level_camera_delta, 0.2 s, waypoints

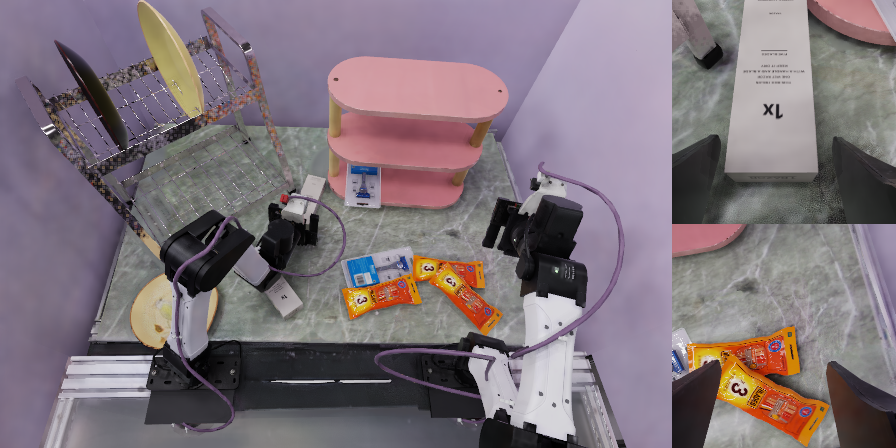R 374 696 405, 19 59 79, 97 0 -24, 74. L -76 907 568, 27 24 93, 96 0 -28, 79. Camera 941, 2 85 52, 100 -2 0

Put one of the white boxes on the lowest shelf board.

R500500500500500500501 L499510499498498501501
